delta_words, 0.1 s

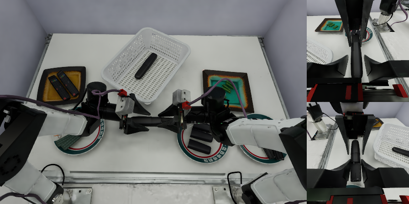R 31 596 247, -98 20 7, 7 1 100, 33. L -20 611 251, 98 16 -8, -8 0 -100, 55. Camera 707, 1 88 47, 100 -1 0

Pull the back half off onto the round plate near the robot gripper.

R near 1 tipaway 0 close 13 L right 1 down 5 away 1 tipright 3 open 1
